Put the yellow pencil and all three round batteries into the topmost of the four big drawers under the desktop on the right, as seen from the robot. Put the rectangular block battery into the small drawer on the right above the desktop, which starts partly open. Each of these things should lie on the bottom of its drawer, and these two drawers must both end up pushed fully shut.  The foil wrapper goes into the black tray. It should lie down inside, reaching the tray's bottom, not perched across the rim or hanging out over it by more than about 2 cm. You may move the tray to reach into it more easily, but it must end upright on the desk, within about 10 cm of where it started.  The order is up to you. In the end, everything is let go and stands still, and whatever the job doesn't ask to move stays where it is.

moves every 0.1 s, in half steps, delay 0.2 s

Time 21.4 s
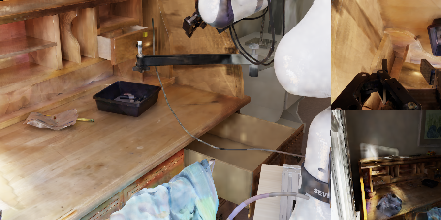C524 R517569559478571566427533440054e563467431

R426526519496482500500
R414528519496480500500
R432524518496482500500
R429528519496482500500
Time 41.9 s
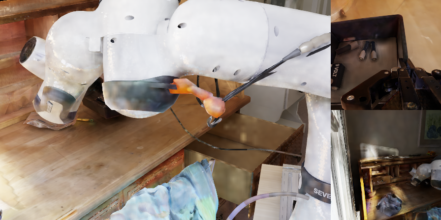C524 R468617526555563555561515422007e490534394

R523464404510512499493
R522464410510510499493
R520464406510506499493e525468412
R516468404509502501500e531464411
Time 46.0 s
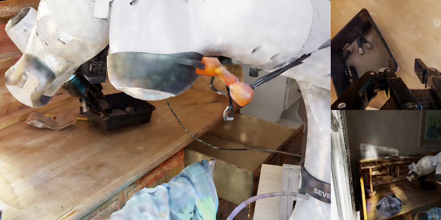C524 R457611502539582543495548413038e495521379

R440502516508538548500
R443500526506538546500
R445496531506538546500
R450494542502540546500
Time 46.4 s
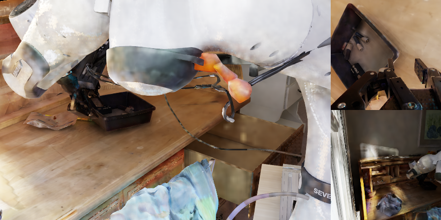C524 R452611503531586541472550418038e495520381

R451492547500542545500e495478561
R455490559496542543500
R457488567494542543500
R457492572489542543500
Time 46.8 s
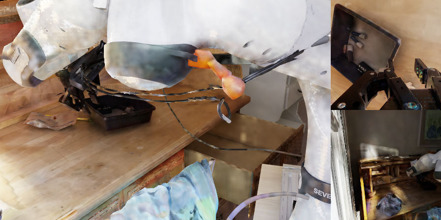C524 R449609509523589539446545429038e494519386

R460498570486540541500
R462504552487530532500
R465510540486522526500
R465516530488518523500
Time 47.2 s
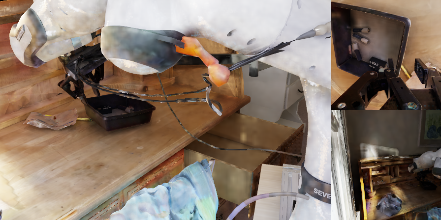C524 R447607520516593534426534442038e493518395

R464520522490514520500
R469518516490510515500
R474520512491506513500
R475522510492504512500
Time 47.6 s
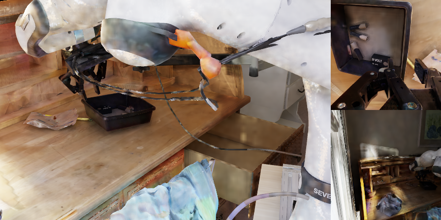C524 R446608524512595530419527447038e493518401

R477526509494504510500
R478528512494502510500
R479528515495502508500e500504533
R479524515495502508500
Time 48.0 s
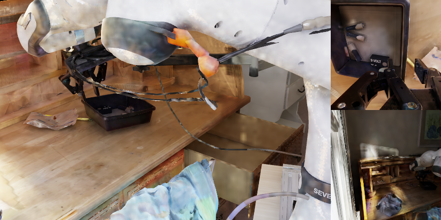C524 R445610524511595528417524449038e493518404

R480520513497500508500
R481514512497500508500
R479510510498498506500
R480508509498498506500
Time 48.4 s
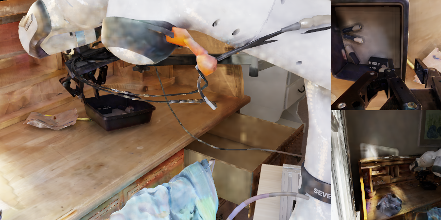C524 R445612525510596527417523450038e493519406

R480508509498498506500
R485508509498500506500
R488506507
R492502505
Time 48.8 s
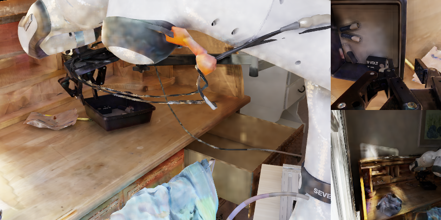C524 R444613526509596527417522449038e493519407

R496500500
R498498496
R499498494
R500500496
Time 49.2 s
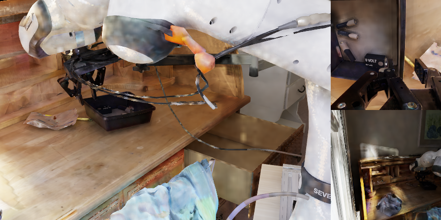C524 R442613527508596526416521450038e493519408

R502500497
R504500498
R504500498
R504500498
R504500498
R504500498
R504500498
R504500498
R504500498
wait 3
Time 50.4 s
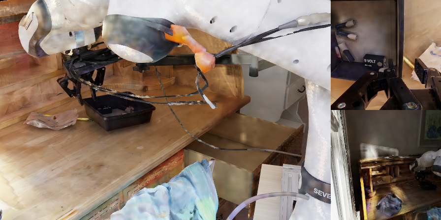C524 R443613526508596526416520450038e493519408

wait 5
R500518507
R500538512
R500552514
R502564520
R502554523
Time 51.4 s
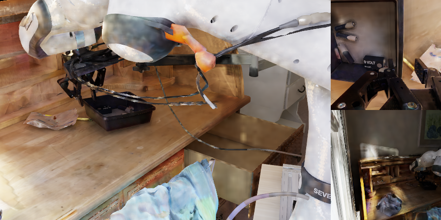C524 R443615526507596525416519450038e493519408

R500540522
R495524518
R491516518
R489514517502496501462
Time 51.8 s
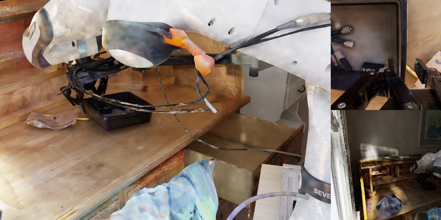C524 R444620527508596526415520450038e492522409

R491514513501498498462
R495512511501498498465
R497508508501500498475
R499504502500500500485
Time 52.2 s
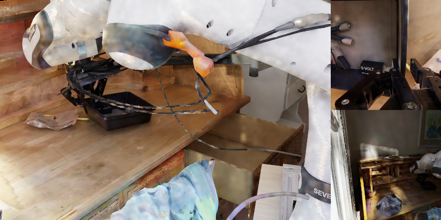C524 R443621528507596526416520449015e492523410

R499500497500500500493
R500498496500500500493
R500498496500500500493
R500498496
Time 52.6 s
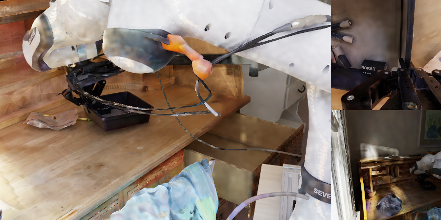C524 R443622529507596527416521449007e492524411

R500498496
R500498496
R500498496
R498488485499502502493
R497478475499504502493
R495474452499508502493
R498470432499514502493
R502470416497518501493
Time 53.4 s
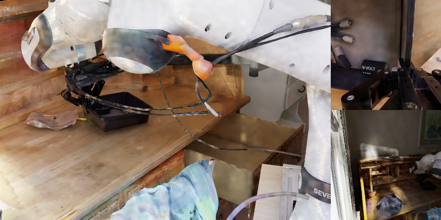C524 R441622527507596527416520449007e492524409

R505472406497520501493e511450431
R508474401497516501493e516446430
R514474400498514499493
R520474401498506499493
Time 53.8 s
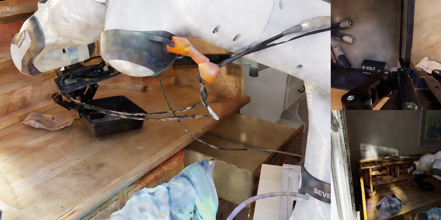C524 R438621515507596526413519454007e492522401

R523474401499502497493
R525474431
R525476431501496498493
R525476428503490499493
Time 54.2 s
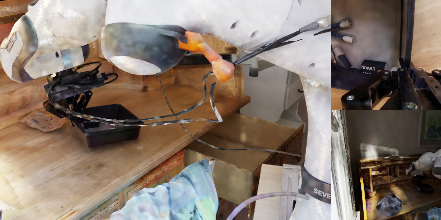C524 R437621500507597525414518453007e494518391

R524476444501490498493
R520478432501486498493
R512478425501482498493
R515478443501484498493e533446471
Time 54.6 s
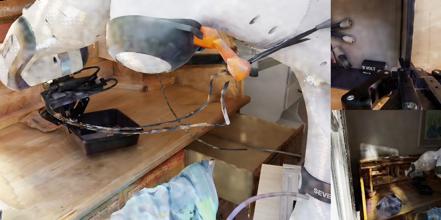C524 R436620490505596526416519449007e497514382

R506480435499484497493e534446472
R501482427499482497493
R492486419498480499493
R485488412498478499493
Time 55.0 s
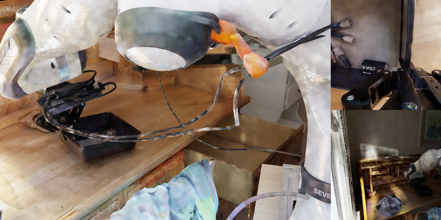C524 R435620481504596527420520443007e499512377

R482492413498478499493
R483492423498480499493
R492492445501486498493
R498492458501488498493
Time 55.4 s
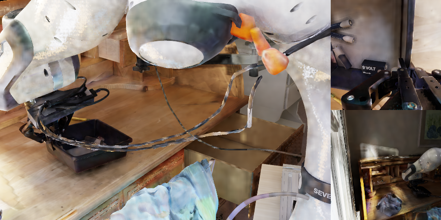C524 R429621467501596527426519435007e502510372

R500492469501490498493e517466504
R501494472501490498493e515466507
R502494475498492499493
R504490479
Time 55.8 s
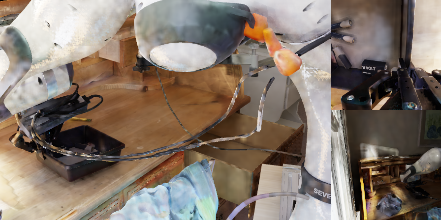C524 R427622461500596528430520431007e504509369

R505494482
R506496483
R506502483498498499493
R505504482
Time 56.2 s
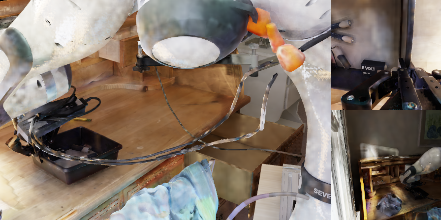C524 R426622459500596527432520430007e504509369

R505506482498498499493
R504502486
R506498490
R505498492
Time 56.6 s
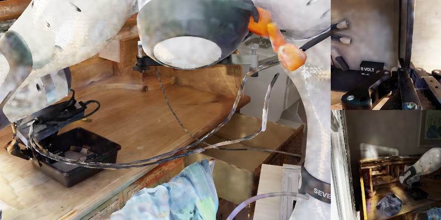C524 R426624458499596527433520429007e504509369

R505498492
R505498492
R505498492
R507498493
R508498495
R508498498
R506498502
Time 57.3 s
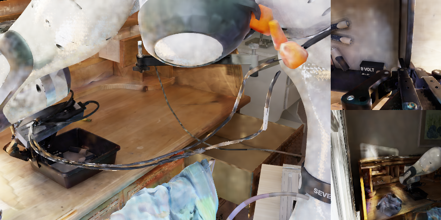C524 R425624456499596527433520428007e505508369

R505498503
R503498507
R501498506
R501498506
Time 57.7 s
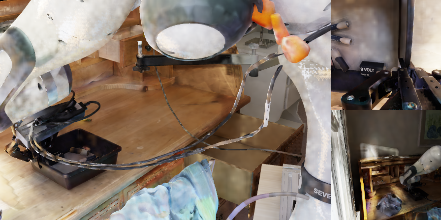C524 R426624456500597526433519429007e505507369

R500498504
hold
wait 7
R499498502502498501525
R499500502502498501525
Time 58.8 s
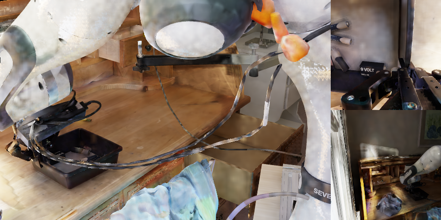C524 R427624456500597526432519429007e505506370

R499500502500498500525
R503502499500498500515
R503502499500498500505
hold
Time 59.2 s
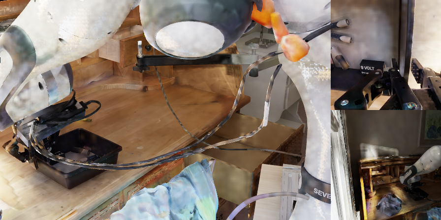C524 R426623457499596527432519429033e505506370

hold
hold
hold
hold
hold
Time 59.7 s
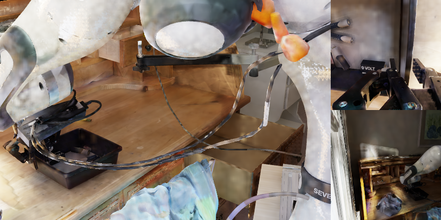C524 R426623457499596527433520428033e505506370

R498500496
R498478496
R499454494
R497442493498500499500
R500440488495498497500
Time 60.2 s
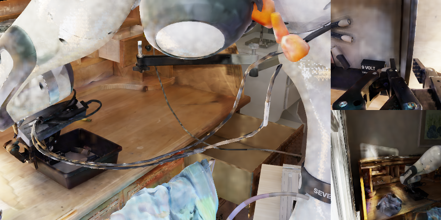C524 R426622457498596528433520428033e506506369

R500454478492490490500
R497468472489482488500
R493480470488476485495
R489486472488474485495
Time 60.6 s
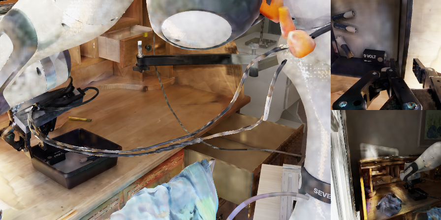C524 R425615455498596526438520424032e508502369

R495488485489474484500
R504490498489474484500
R522490521490476482500
R536488540490476482500
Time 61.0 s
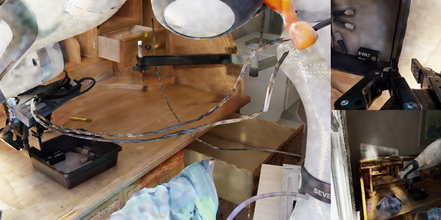C524 R424613453501597524448521417027e508501370

R550486556491478485500e503462559
R560486562491480485500e506458561
R562486559490482486500
R561496558490482489500
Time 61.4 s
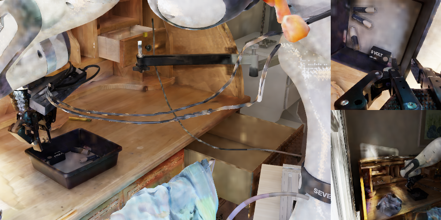C524 R431612462506597523460524411027e508498375

R553504555492484490500
R540508545494488491500
R526518540495490492500
R515524536496492495500
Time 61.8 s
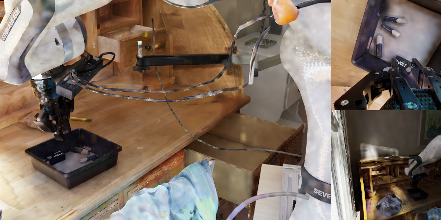C524 R440612471509597521469523408027e508495381

R508526531498494496500
R503522528
R497520524
R492520521
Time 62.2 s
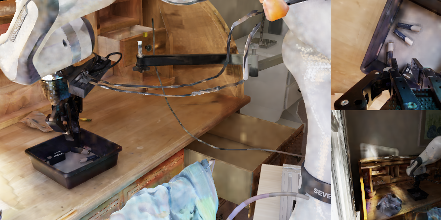C524 R443615475510598519472522406027e506496384

R487520520
R487522520
R486522522501498498500
R487524525
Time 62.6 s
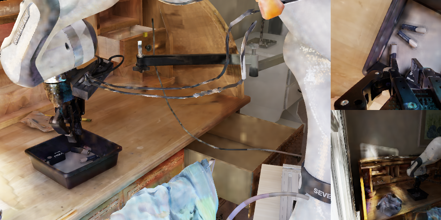C524 R443617477510598519473521406027e505496387

R488520523
R487518520
R487514517
R486512515
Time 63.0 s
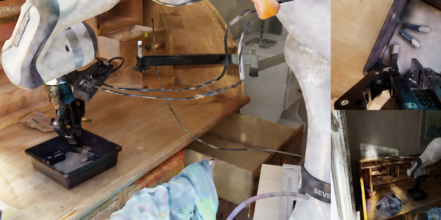C524 R443619478510598519474521406027e505497388

R487510513
R489510514
R490510512
R495508508
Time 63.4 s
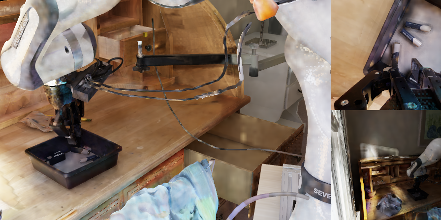C524 R442619478510598519474521406027e504498388

R495506504
hold
R499500494
R502498494
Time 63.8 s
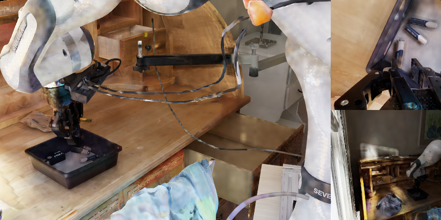C524 R442620480511597520475523406027e503499389

R503496495
R503496495
R503496495
R503496495
R503496495
R502496497
R502496497
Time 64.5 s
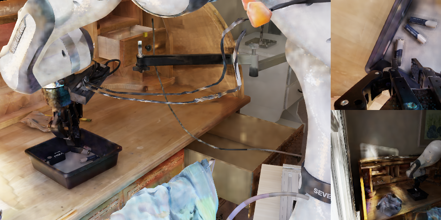C524 R441621480511597520474522406027e503500389

R502496497
R501496498
R501496498
R501496498
R501496498
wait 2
